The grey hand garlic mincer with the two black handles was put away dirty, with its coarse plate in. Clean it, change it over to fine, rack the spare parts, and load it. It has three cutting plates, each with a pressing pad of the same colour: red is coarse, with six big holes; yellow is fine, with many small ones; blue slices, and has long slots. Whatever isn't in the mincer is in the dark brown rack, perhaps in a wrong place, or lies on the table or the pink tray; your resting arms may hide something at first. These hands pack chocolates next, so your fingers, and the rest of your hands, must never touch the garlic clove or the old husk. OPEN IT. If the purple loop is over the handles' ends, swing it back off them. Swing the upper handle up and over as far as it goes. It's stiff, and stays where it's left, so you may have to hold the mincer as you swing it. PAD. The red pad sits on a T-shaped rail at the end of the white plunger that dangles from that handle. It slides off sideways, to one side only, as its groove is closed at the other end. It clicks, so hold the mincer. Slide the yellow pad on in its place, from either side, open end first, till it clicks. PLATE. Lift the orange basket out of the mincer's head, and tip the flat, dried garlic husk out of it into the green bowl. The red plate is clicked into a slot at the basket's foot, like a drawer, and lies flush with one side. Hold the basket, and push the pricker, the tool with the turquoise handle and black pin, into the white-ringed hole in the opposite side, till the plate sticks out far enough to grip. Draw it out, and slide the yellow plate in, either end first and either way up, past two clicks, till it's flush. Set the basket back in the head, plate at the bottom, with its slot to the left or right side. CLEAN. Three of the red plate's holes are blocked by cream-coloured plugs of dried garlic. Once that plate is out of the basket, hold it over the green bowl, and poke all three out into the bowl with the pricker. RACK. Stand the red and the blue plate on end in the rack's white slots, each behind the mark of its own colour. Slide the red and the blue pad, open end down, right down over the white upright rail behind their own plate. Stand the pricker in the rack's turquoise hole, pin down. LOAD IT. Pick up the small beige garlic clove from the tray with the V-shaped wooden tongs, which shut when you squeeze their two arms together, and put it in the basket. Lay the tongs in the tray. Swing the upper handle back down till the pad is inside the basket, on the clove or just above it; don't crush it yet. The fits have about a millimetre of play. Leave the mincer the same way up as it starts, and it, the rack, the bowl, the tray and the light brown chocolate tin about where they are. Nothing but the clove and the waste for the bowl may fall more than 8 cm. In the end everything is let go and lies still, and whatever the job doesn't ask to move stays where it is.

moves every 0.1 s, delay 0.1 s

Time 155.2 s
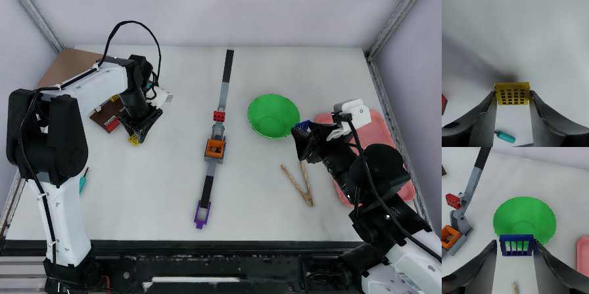C564 R546625324466511594594499534035 L438676342500600499582499442035

L493479491502488500490
L493484490501489501490
L492484488501488501490
L491483486502484500490
L489482485503481500490
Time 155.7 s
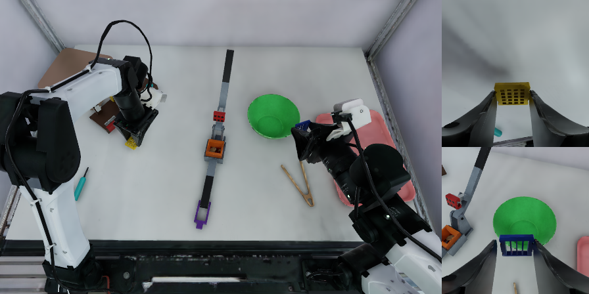C564 R546625324466511594594499534035 L437675338500600497587499451035

L490481491505484500490
L493482497505487500490
L496483502505491500490
L497484503505493500490
L494489495504489500490
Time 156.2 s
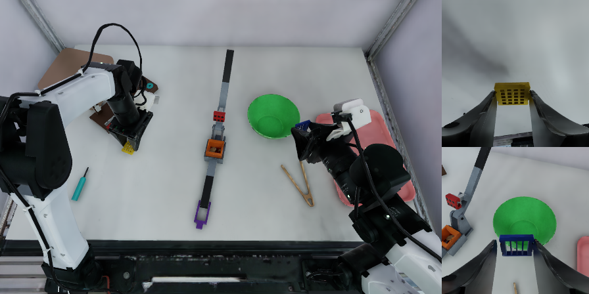C564 R546625324466511594594499534035 L435674334500600497592499462035

L492492490504485500490
L491492489504484500490
L492491494505484500490
L494491499506486500490
L495492500506487500490
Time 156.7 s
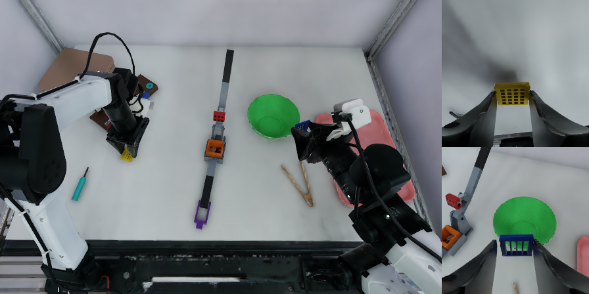C564 R546625324466511594594499534035 L434677329500600496596499471035

L495492499505489500490
L494491500505489501490
L494490500505489500490
L494490501505490500490
L495488502505491500490
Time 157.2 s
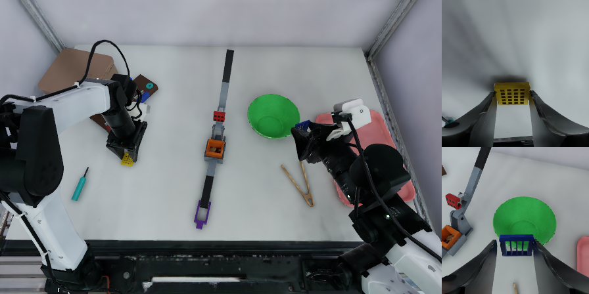C564 R546625324466511594594499534035 L433680327500600496598499479035

L496486504505493501490
L496485505505494501490
L496485504505495501490
L496485504505495501490
L496485504505495501490
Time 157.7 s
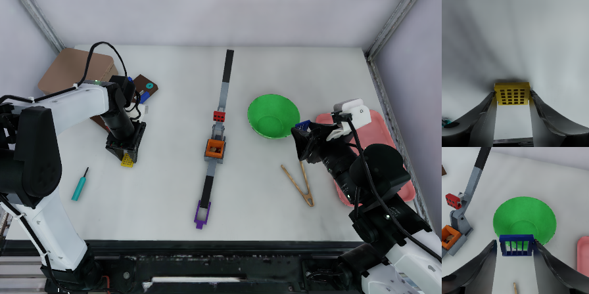C564 R546625324466511594594499534035 L433680326500600497598499482035

L496487504504496501490
L496492503502497501490
L497498500
L498500499
hold
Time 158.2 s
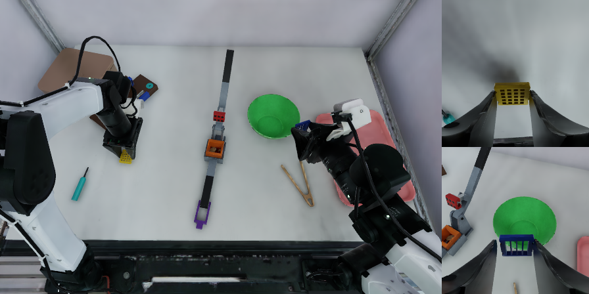C564 R546625324466511594594499534035 L432677328501600502599500486035

hold
hold
hold
hold
hold
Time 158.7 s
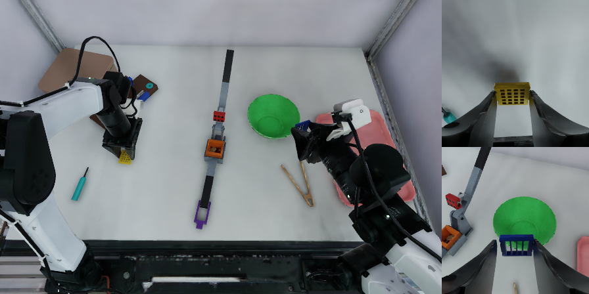C564 R546625324466511594594499534035 L432677327500600501599500487035

hold
L500501502
L500501502
hold
hold
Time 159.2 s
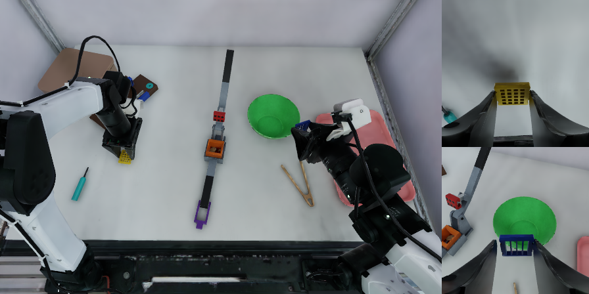C564 R546625324466511594594499534035 L432676327500600501599500487035

hold
L500504501
L500507501
L500509502
L500511501
L500513501
L500512501
L500511500
L499511498
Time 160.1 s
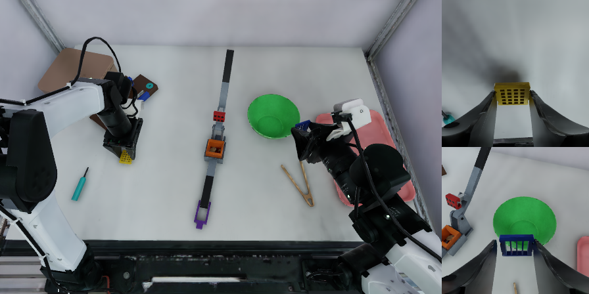C564 R546625324466511594594499534035 L432678328500600501599500487035

L499510497
L499509496
L499509495
L499509495
L499508495
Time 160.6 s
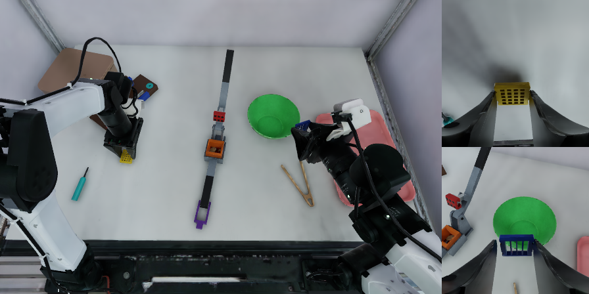C564 R546625324466511594594499534035 L432678328500600502599500487035

L499506497
L500503499
hold
hold
hold
